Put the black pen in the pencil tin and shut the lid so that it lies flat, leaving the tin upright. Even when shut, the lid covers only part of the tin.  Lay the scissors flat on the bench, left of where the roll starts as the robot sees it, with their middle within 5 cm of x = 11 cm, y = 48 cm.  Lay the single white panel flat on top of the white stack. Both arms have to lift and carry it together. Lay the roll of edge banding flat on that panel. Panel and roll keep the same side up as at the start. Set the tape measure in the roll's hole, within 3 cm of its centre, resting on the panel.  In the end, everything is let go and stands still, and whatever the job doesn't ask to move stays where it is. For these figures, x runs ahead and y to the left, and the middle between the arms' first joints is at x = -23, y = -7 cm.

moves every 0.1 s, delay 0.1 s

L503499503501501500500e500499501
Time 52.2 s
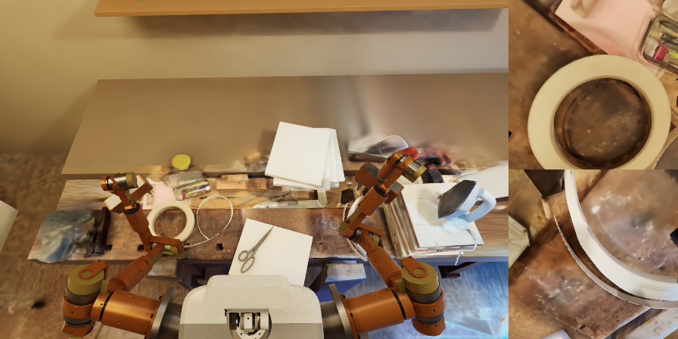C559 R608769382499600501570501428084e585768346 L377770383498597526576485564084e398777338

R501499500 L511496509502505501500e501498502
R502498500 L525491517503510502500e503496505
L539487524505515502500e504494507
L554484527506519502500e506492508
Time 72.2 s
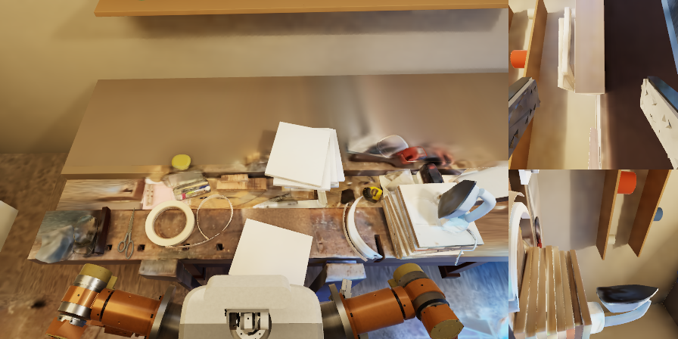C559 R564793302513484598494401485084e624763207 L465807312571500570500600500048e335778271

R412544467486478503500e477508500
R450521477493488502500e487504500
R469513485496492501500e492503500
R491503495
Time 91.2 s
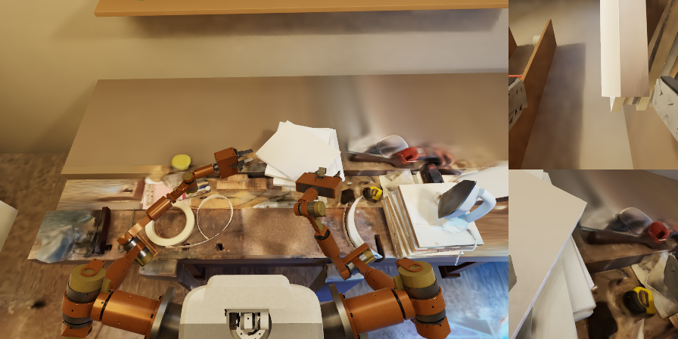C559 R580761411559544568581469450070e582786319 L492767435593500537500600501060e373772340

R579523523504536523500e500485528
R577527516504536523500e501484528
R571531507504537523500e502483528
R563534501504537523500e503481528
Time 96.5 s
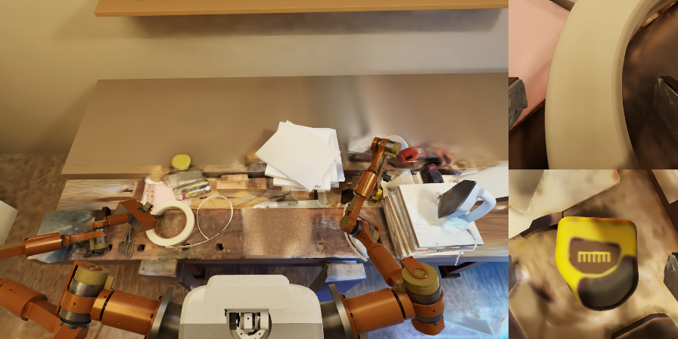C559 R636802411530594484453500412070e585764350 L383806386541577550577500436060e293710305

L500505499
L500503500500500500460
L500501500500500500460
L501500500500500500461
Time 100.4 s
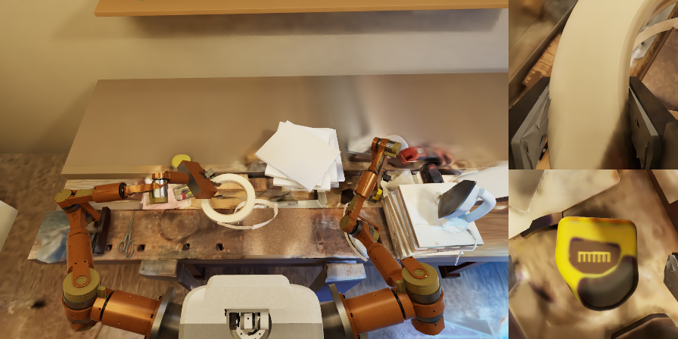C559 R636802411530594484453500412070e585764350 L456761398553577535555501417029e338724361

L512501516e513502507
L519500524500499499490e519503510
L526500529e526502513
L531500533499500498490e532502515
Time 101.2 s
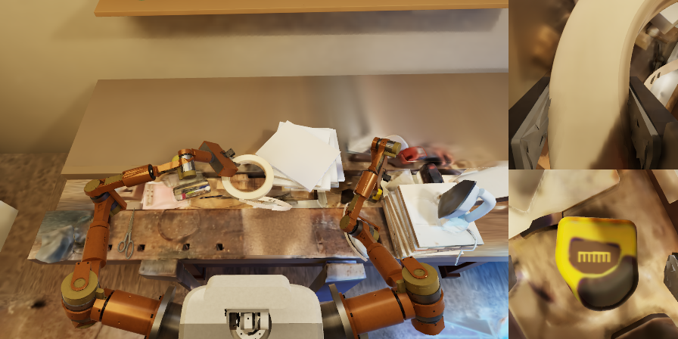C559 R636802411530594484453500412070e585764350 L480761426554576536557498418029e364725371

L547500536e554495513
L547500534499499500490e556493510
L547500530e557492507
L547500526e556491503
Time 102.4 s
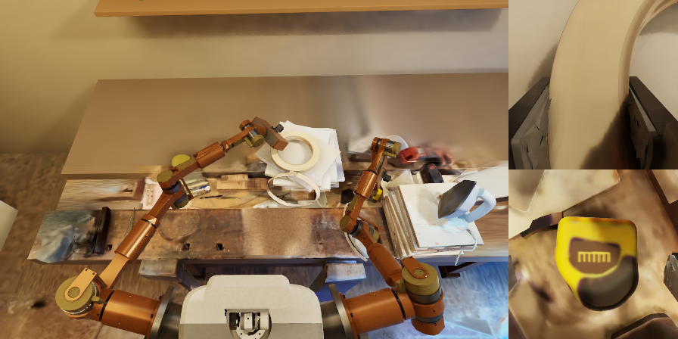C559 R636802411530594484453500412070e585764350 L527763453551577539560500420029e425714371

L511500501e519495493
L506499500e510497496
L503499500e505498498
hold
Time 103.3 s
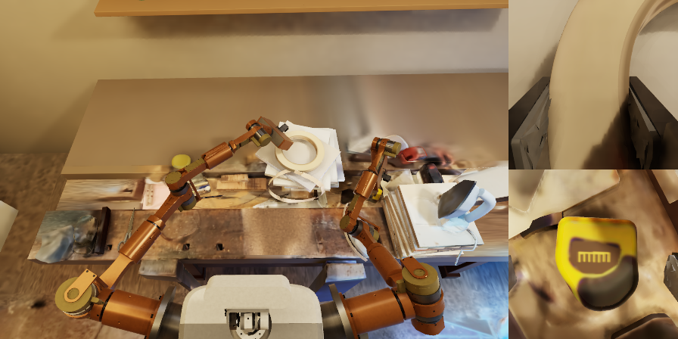C559 R636802411530594484453500412070e585764350 L530763454550577540562501421029e431713369

L499503503500492500490
L499505502500494500490
L499509501500497500490
L501512500
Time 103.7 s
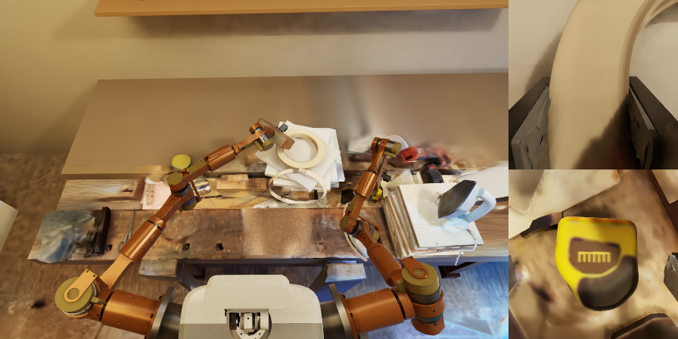C559 R636802411530594484453500412070e585764350 L529764455545577545570501428029e432713368

L500513500
L500512500e498499501
L500507500e497496502
L499503501
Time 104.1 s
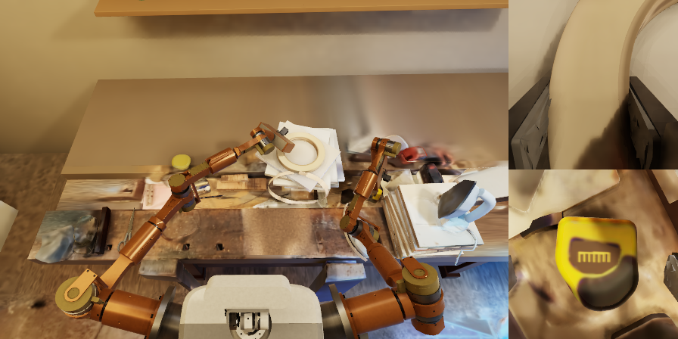C559 R636802411530594484453500412070e585764350 L530769455546577545570500429029e432714368

L499505500
L499503500500500500520
L500501500500500500520
L500501500501501501511
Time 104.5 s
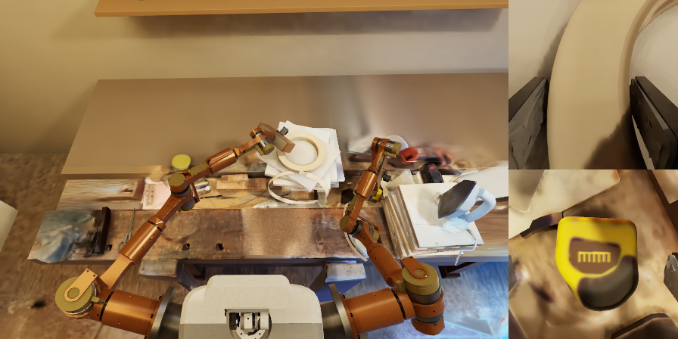C559 R636802411530594484453500412070e585764350 L530769455546576545570499429048e432714368

hold
hold
hold
L499495500
L499489500
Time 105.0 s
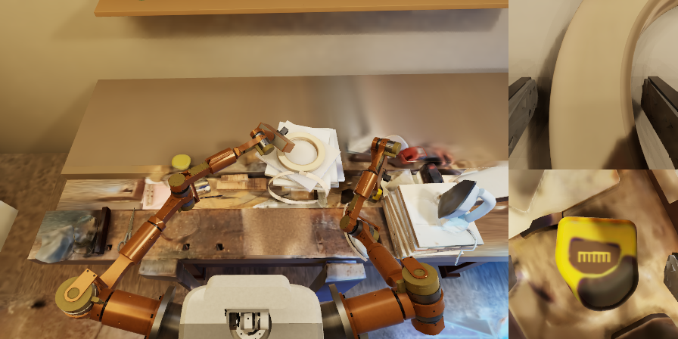C559 R636802411530594484453500412070e585764350 L530769455546576545570500429048e432713368

L500486500
L500489500
L500490500
L500487500e498486504
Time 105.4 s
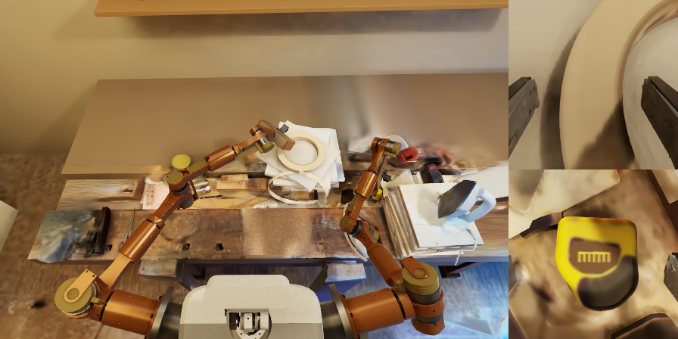C559 R636802411530594484453500412070e585764350 L530764455546576546570501428048e431710369

L500486501e498484504
L499489502
L500495500
hold
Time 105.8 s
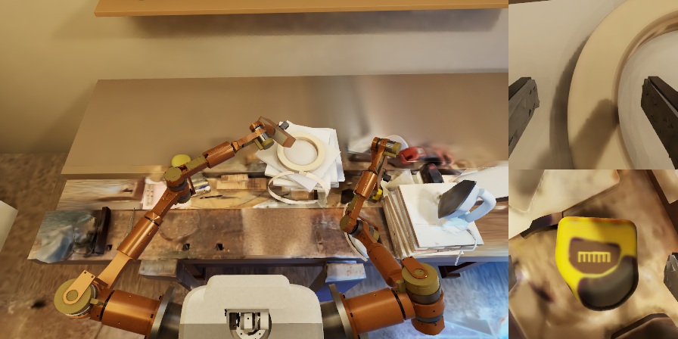C559 R636802411530594484453500412070e585764350 L530760455546576546570501428048e430707370

hold
hold
L494500497498502501500e494500503
L479498488495507504500e477499510
L463491478493512506500e459499516
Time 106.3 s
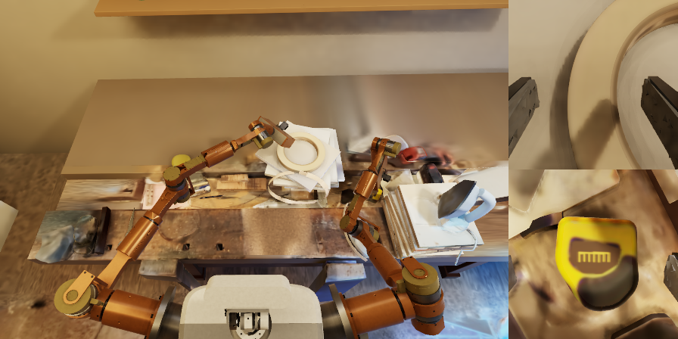C559 R636802411530594484453500412070e585764350 L528759453546578542567500426048e427707371

L453482475493515506500e449499516
L454478477495515504500e452499513
L468483485497510502500e467500507
L487493496499503501500e488500502
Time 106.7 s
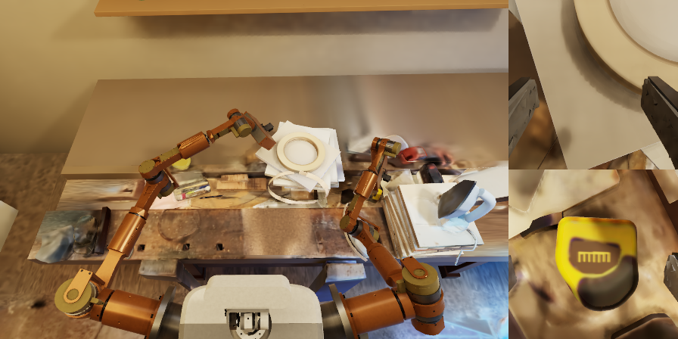C559 R636802411530594484453500412070e585764350 L508751444547585525550498414048e409706377

L498499499
hold
hold
hold
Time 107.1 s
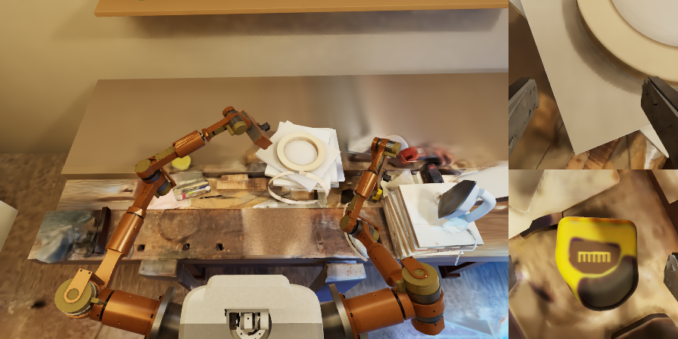C559 R636802411530594484453500412070e585764350 L508751443547585524550498413048e404709377

L486516495500503504500e492509500
L450555481498509513500e472532498
L407594463494515523500e449556492
L377609446492520528500e434569482
L425564464494512516500e459542487
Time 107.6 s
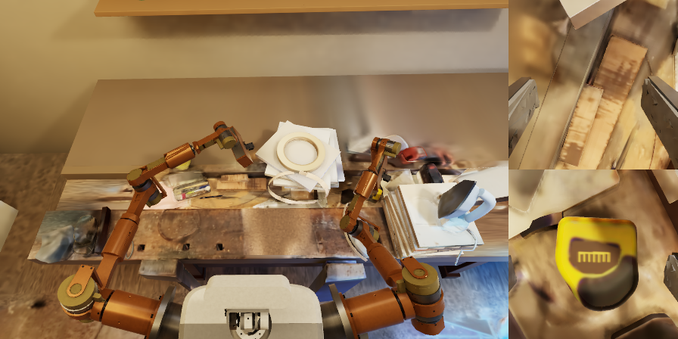C559 R636802411530594484453500412070e585764350 L473785428522597511528505404048e390724374

L426553462494510515500e461536482
L407557449494516519500e450543474
L425545460494511515500e462533477
L471515485497503506500e486512491
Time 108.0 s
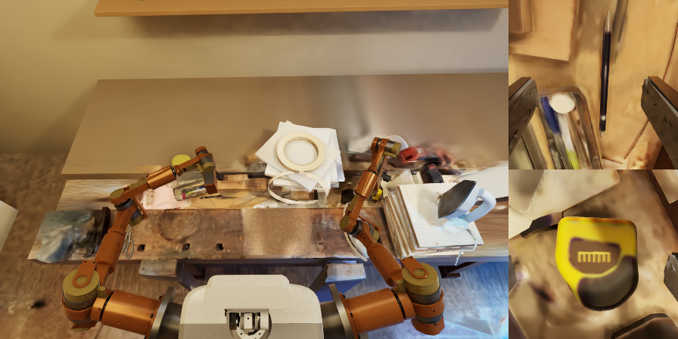C559 R636802411530594484453500412070e585764350 L441805412500600501511501401048e373740367

L496502497
L500500500
hold
hold
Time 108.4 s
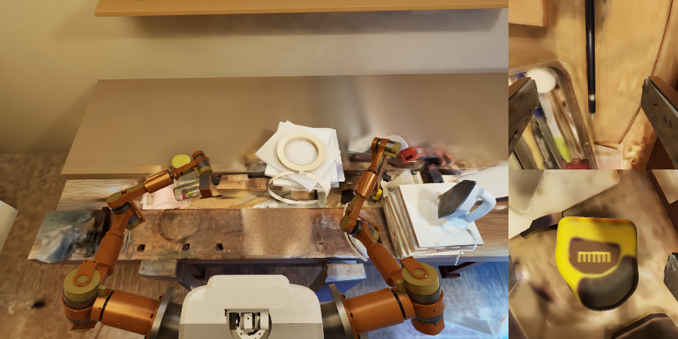C559 R636802411530594484453500412070e585764350 L440806411499600500510500401048e371742365

L501506500500500500469
L502512500500500500469
L502514500500500500489
L501511500
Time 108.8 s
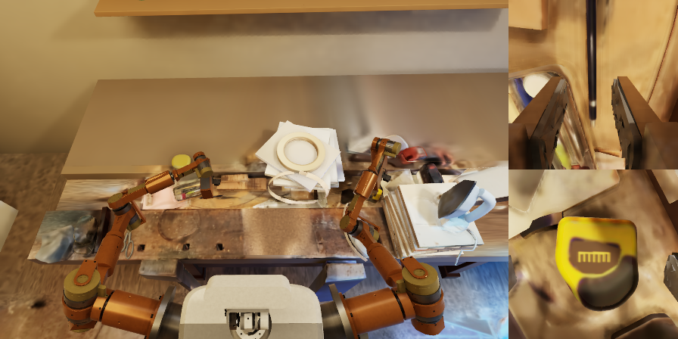C559 R636802411530594484453500412070e585764350 L441809411500600501511501401019e371743365

L501511500
L502513500
L502514499
L501514499
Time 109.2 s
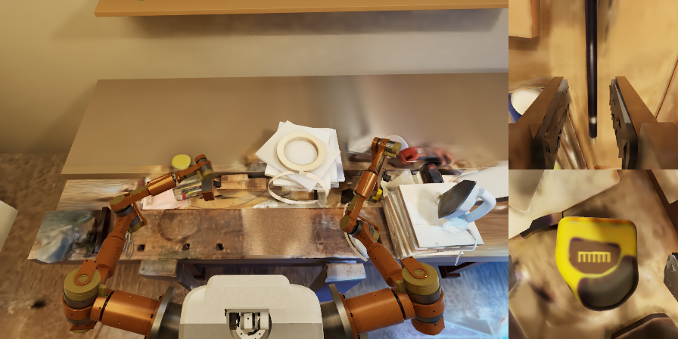C559 R636802411530594484453500412070e585764350 L442814411500600501511501401018e372745364

L501514500500499500500
L501509500
L500509499
L500513500
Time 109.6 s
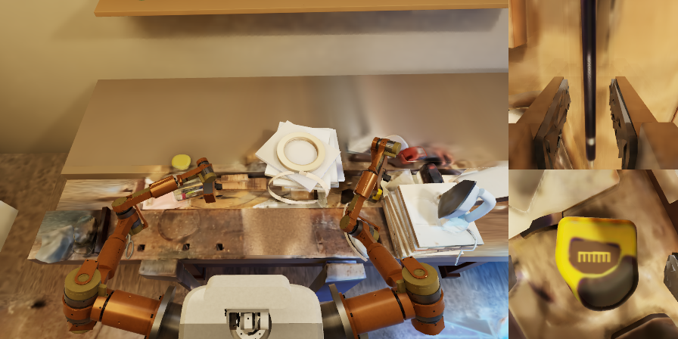C559 R636802411530594484453500412070e585764350 L442818411500600501511501401018e373747363

L500514500
L500515501
L501517501
L500519501
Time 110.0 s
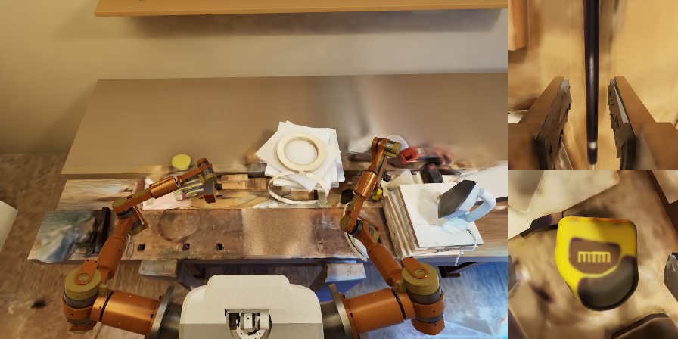C559 R636802411530594484453500412070e585764350 L442819411500600501512501401017e373747363

L500519502500500500483
L501518502500500500483
L501517497
L501517496
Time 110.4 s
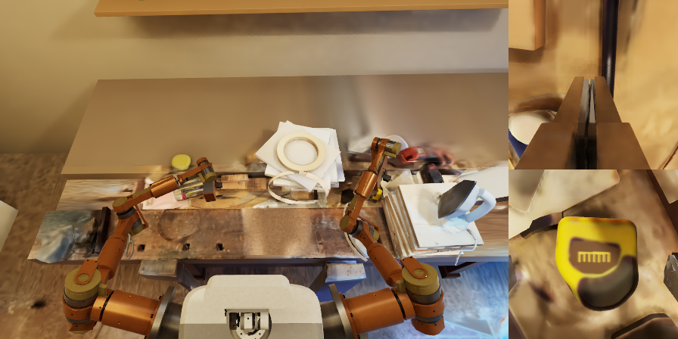C559 R636802411530594484453500412070e585764350 L442819414500600503512503401000e373747363

L501517496
L501511496
L501505496
L501499496
L500493497
L500490497
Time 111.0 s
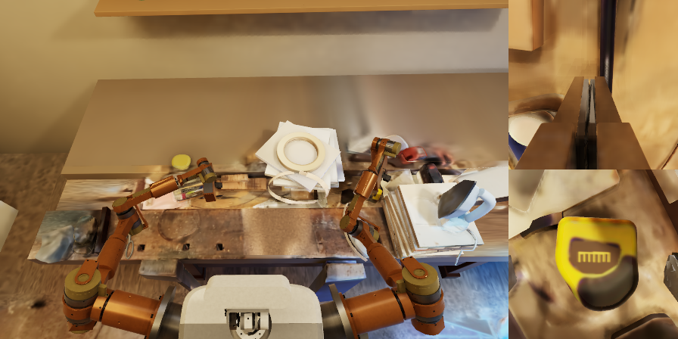C559 R636802411530594484453500412070e585764350 L442819412500600501511501401000e373747363

L500488498
L500486500
L500486501
L500492501
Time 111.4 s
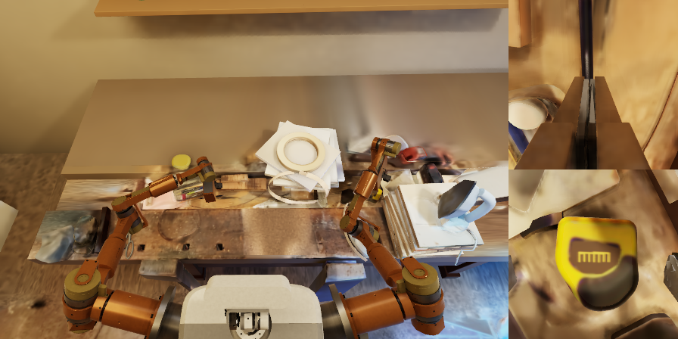C559 R636802411530594484453500412070e585764350 L442814411500600500511500401000e373746364

L500498500
hold
hold
L505502501500500500522
L511504502500500500522
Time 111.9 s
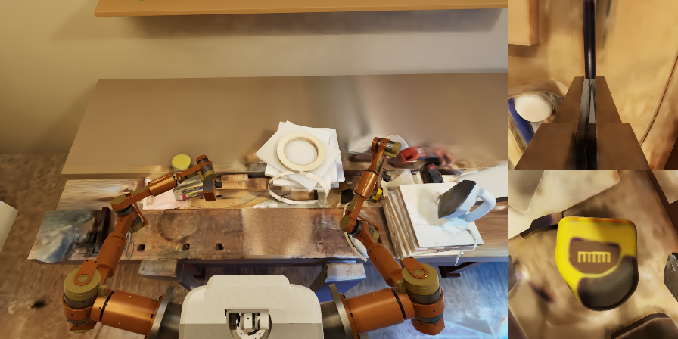C559 R636802411530594484453500412070e585764350 L443813411499600500512501401014e374745364

L508504502500500500508
L504507501
L501512500
L500514500
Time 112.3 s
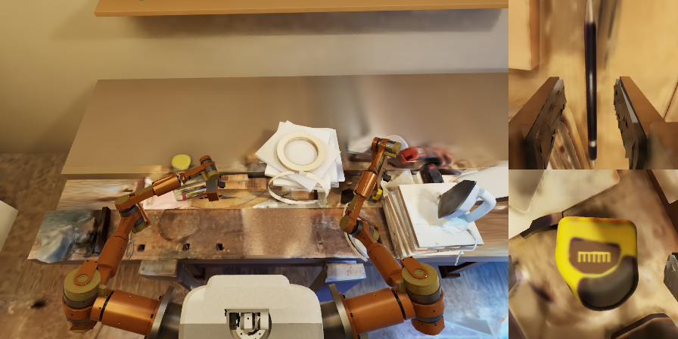C559 R636802411530594484453500412070e585764350 L445816412500600501512501401022e376746364

L499511500
L500511499
L500513499
L500514500
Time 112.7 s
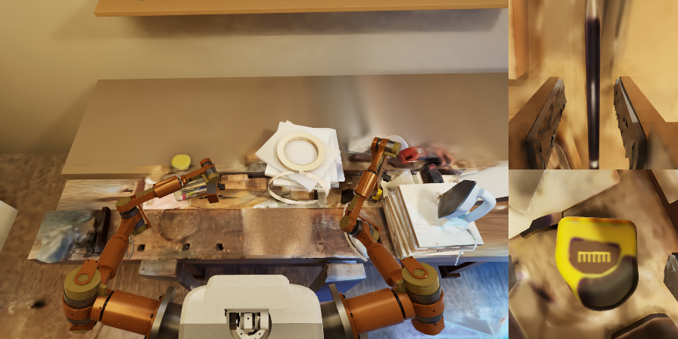C559 R636802411530594484453500412070e585764350 L445821412500600501512501401022e376748363

L501508500
L501504499
L500504500
L500502500500500500478
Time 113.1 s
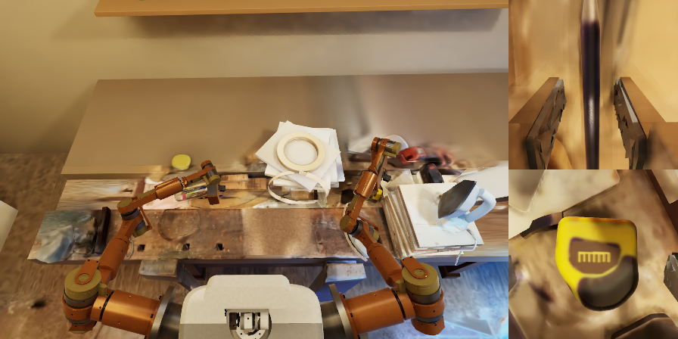C559 R636802411530594484453500412070e585764350 L445824412500600501512501401022e377749362

L500501500500501500478
L499501500
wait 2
L500494499
L500488499
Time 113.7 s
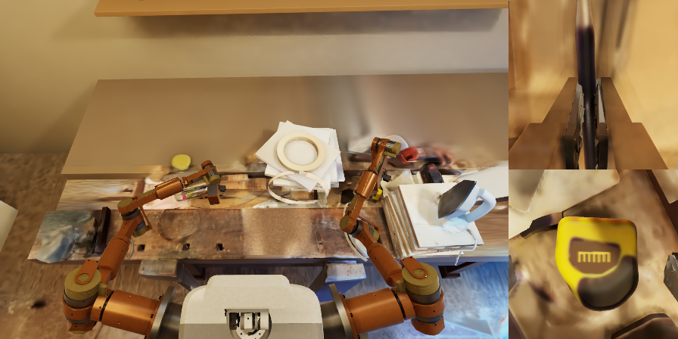C559 R636802411530594484453500412070e585764350 L446823411500600500510500401004e377749363

L500487499
L500488499
L500488500
L500487500
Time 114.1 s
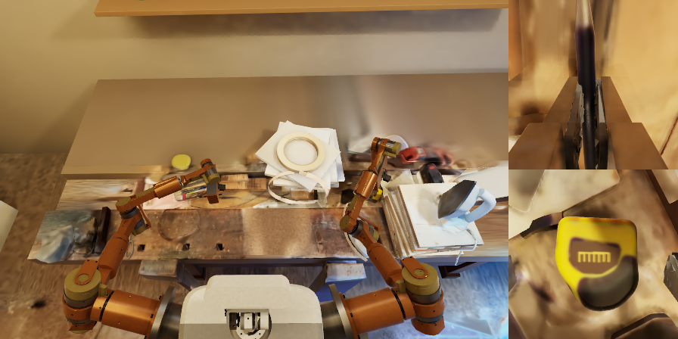C559 R636802411530594484453500412070e585764350 L446819411500600500510500401004e376747363

L500486501
L500486501
L500490500
L500496500
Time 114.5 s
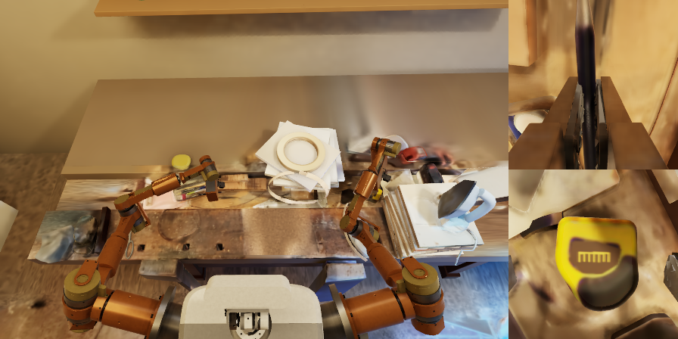C559 R636802411530594484453500412070e585764350 L446813411500600500510501401004e375745365

hold
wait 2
L474500513500494499497e485502496
L422500534500484499497e458505488
L410501534500483501497e455505485
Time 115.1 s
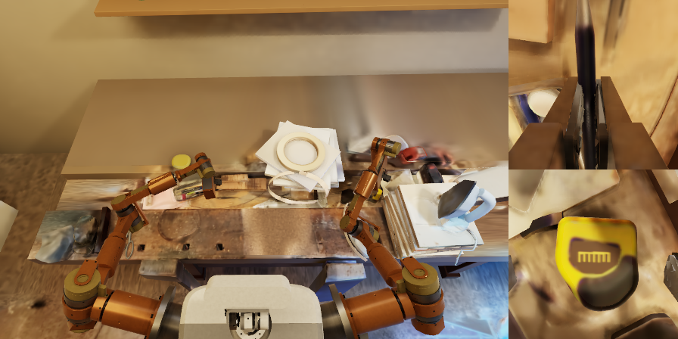C559 R636802411530594484453500412070e585764350 L437812416501600501518501402004e371745364

L453502514500492501497e478502492
L493501501
hold
hold
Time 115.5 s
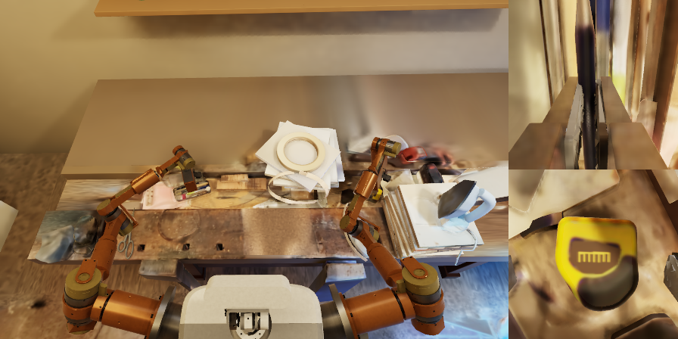C559 R636802411530594484453500412070e585764350 L418812422500600501529501404004e361747360

hold
L500506500
L500512500
L500514499
L501508499
L501508500
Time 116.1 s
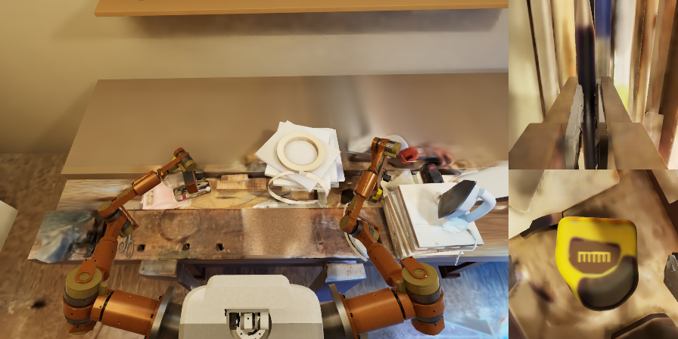C559 R636802411530594484453500412070e585764350 L419817421500600501529501404004e362748360

L500512500500499500497
L500513499
L500508499
L501505500
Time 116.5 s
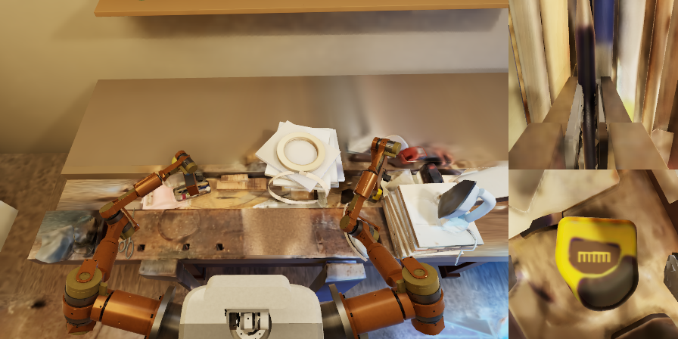C559 R636802411530594484453500412070e585764350 L419821422500600501529501404004e362749359

L500505500
L500502500500500500515
L501501500500500500515
hold
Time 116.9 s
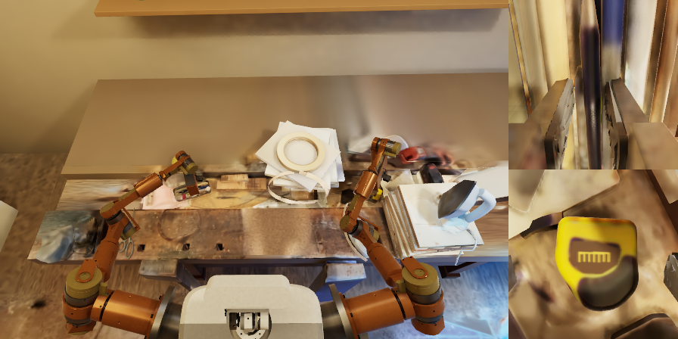C559 R636802411530594484453500412070e585764350 L419821423500600502529502404016e363750359

hold
hold
hold
L500495499
